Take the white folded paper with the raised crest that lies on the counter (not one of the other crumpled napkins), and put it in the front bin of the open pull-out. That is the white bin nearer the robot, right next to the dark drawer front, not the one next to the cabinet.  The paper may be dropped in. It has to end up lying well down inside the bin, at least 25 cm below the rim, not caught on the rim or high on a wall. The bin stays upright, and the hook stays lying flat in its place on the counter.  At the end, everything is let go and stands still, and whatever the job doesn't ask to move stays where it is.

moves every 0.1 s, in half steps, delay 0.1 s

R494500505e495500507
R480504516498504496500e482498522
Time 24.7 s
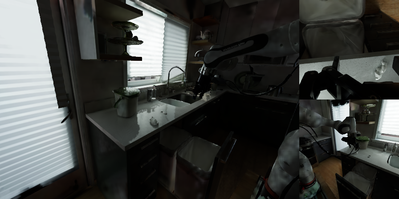C517 R581563451482598512425494435084e635487332

R454510537497508492500e461498548
R422516558495514488500e434502581
R385530578494518484500e407510610
R356548591492522483500e385522636
R335570597492524481500e369540652
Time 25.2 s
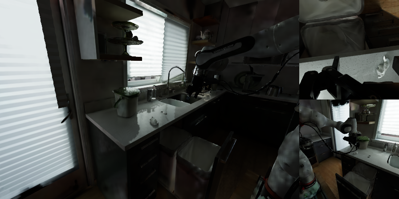C517 R570566456486598511421495439084e628488340

R323592596490526481500e362560661
R318608587488526483500e359580659
R316620573488526485500e362596649
R325626554489524487500e371608634
R343622538489524487500e385612614
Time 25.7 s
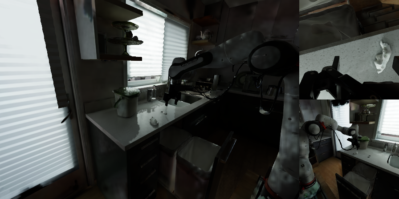C517 R537585468494600506413498452084e606497363

R368608526489522489500e403608594
R396586521491518491500e423594574
R431554517493514493500e447572552
R463522516495510494500e469546531
R485500514497506494500
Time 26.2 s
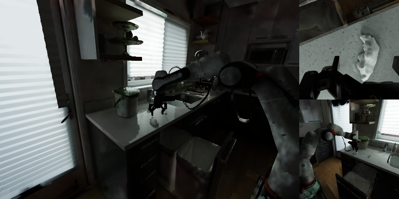C517 R515605470498600501408498461084e591512378

R497488508500504496500
R500486504
R502490502
R504492500499502494500
R502496500
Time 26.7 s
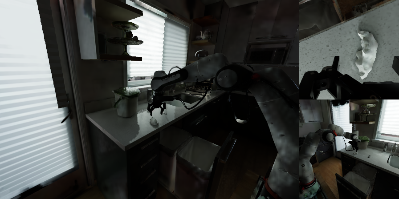C517 R514605471498600500407499462084e590514379

hold
R496502500
R496504500
hold
hold
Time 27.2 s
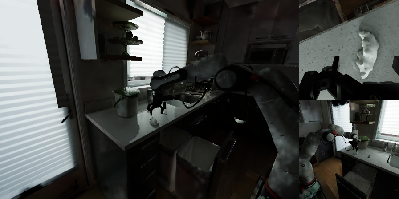C517 R514605471500600500407501463084e589515380

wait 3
R488516505500502500500
R473534513498504500500
R471552515
R473560515498504502500
R479558512
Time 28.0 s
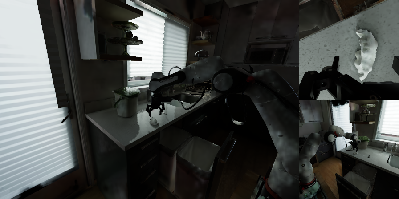C517 R512609472501600500407501464084e587518381

R483538512
R483528512503504506500
R483522512505502506500
R485522510505502506500
R485522510505502506500
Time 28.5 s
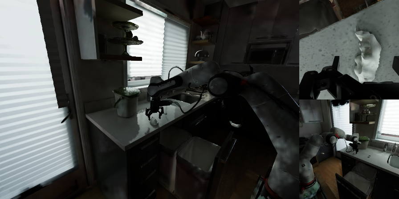C517 R511616472502600498406502465084e585523384

R487524509505502506500
R489524509505502506500
R491524509505500506500
R491518509503500506500
R493514507
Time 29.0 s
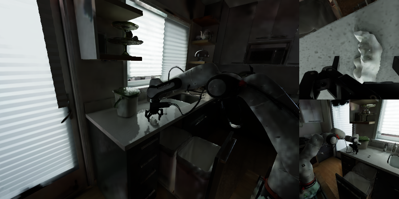C517 R510620473502600498406501466084e584524384

R493508507503500506500
R491504509505500506500
R491504509505500506500
R491504509505500506500
R494504505
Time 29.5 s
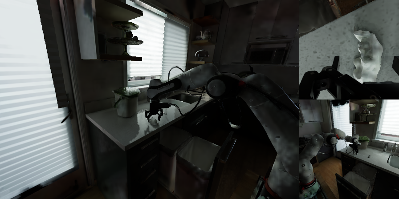C517 R509621473501600499406501466084e584524385

R498504500
R502504498
R502502496
R502498496
R502496496
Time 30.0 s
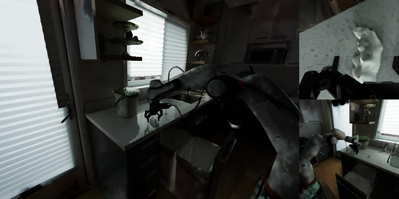C517 R509622474500600501406500466084e584525385

R502496496
R504496498
R504496498
R504494498
R504496498
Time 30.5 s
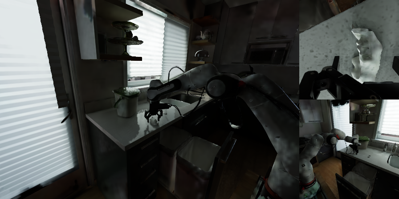C517 R508622474500600500406500466084e584525385

R504496500
hold
hold
hold
hold
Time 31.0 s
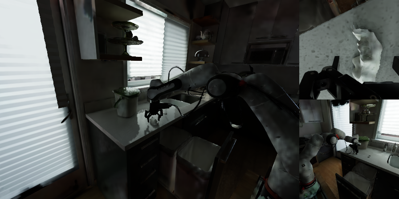C517 R509621474500600500406500466084e584524384

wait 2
R498500500500500500460
R498500500500500500460
R498500500500500500460
R498500500500500500460
R498500500500500500460
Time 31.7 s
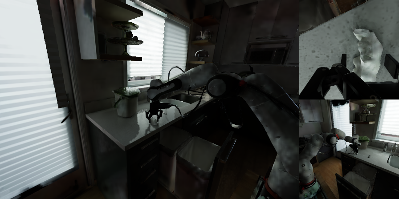C517 R509621474500600500406500466058e584524384

R498500500500500500460
R498502500500500500460
R498502500500500500460
R498502500500500500460
hold
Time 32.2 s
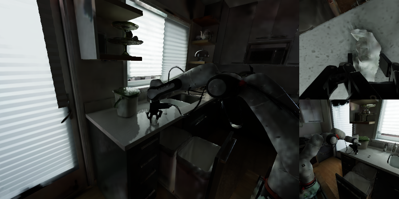C517 R509621474500600500406500466044e584523384

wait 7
R504462502
R510424499
R514386499
R521362494
R527354489
R529356489
R525402489
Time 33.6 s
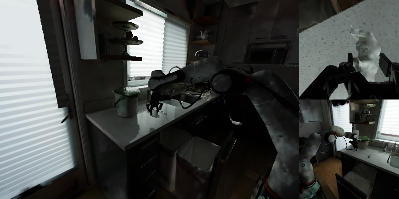C517 R509602474499600502406499466044e587518381

R519446492496500496490
R516482494494500497490
R514498497494500497490
R512500499
R512498499
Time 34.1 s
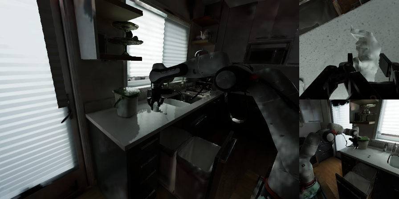C517 R511593473499600501406499466044e588515380

R508496501
R502496502
hold
hold
hold
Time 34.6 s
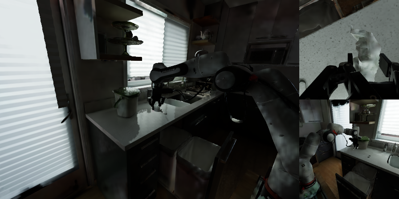C517 R513592473500600500406500466044e589516380

hold
hold
hold
hold
R508502503e504496498
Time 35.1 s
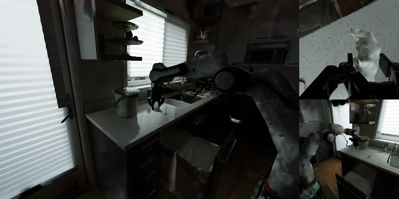C517 R512592473500600499406500466044e589516381

R529510511e514490499
R558522520e526480497
R593536529e542468496
R630550531e559454490
R659560526e574438478
R686564511e585426467
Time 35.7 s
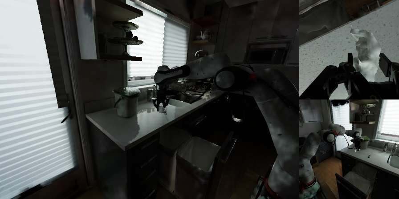C517 R525598480501600498406500466044e593515382

R704568489e592418452
R715572464e594414440
R721574439504498504490e593414428
R719572415506498503490e590416418
R708570394506498503490e585420411
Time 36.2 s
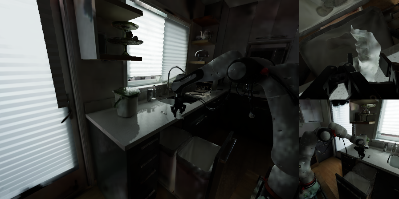C517 R564613483501600497406500466044e607506380

R695564380506500501490e577426406
R672556372506498501490e565434405
R646548373508498501490e555442408
R618538379508498501490e543450413
R590526396508498501490e532460422
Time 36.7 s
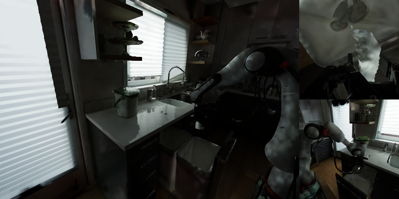C517 R599627468501600496406499467044e619498371

R558512420508498501490e522468435
R529500447508498501490e513476448
R510494465508498501490
R502492478508498501490
R502494482508498501490
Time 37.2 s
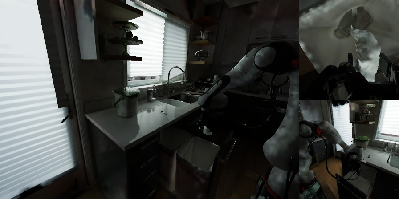C517 R609630458500600497406499466044e623494365

R502494484508500501490
R504496483508500501490
R504496483
R502496484
R503498490
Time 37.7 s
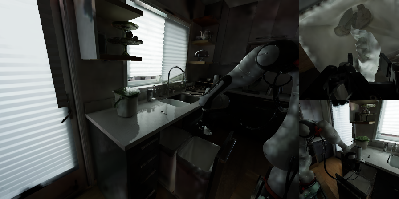C517 R609629457500600500406500466044e623493363

R502500496
hold
R500504504
R498504504
R498504504
R498504504
R498504504
R498504504
R498504504
R498504504
R498502504
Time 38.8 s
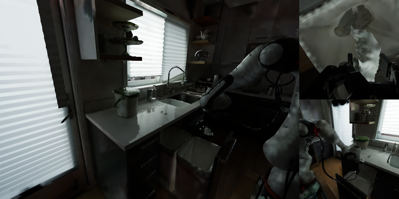C517 R609629455500600500406500466044e623493361

R499500506
R498500504
R498500504
hold
hold
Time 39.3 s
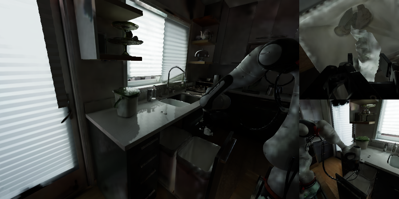C517 R609629456500600500406500466044e623493362

hold
hold
hold
R500498498500500500540
R500498498500500500540
R500498498500500500540
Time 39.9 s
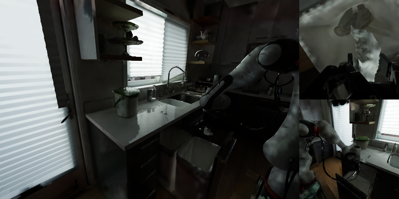C517 R609630456500600500406500466048e623493362

R500498498500500500532
R500498498500500500524
R500498498500500500515
R500498498500500500506
hold
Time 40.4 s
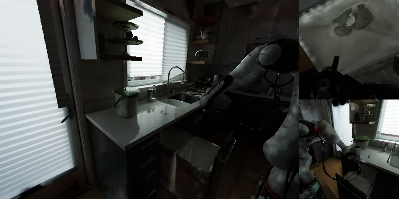C517 R609630456500600500406500466084e623493362

hold
hold
hold
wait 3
R500454498
R500408498
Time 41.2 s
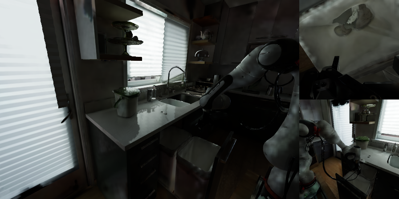C517 R609629456500600501406500466084e623492361

R502368496
R501344494
R501384490
R503432490
R503480488
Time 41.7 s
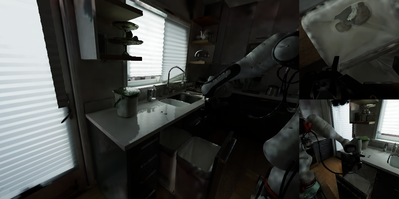C517 R608608457499600502406500466084e625489350

R503504492494500499500
R503512494494500499500
R503510494
R502508498
R502504500
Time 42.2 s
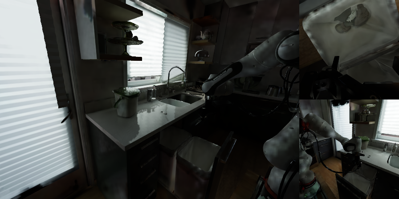C517 R609606456500600501406500466084e625489348

hold
R502498504
R500496504
R502498504
hold
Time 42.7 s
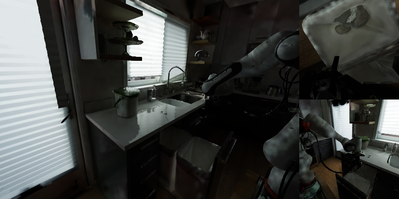C517 R609607455500600500406500466084e625489349

hold
hold
hold
hold
hold
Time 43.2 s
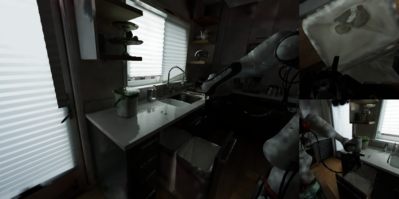C517 R609607456500600500406500466084e625489349

hold
hold
hold
hold
hold
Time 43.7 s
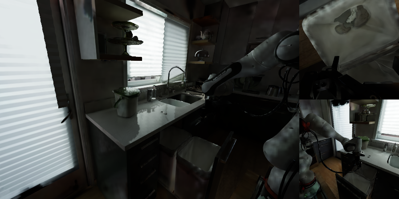C517 R609607456500600500406500466084e625489349

hold
hold
hold
hold
hold
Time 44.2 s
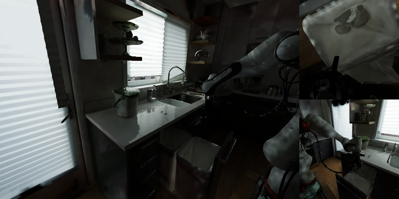C517 R609607456500600500406500466084e625489349

done
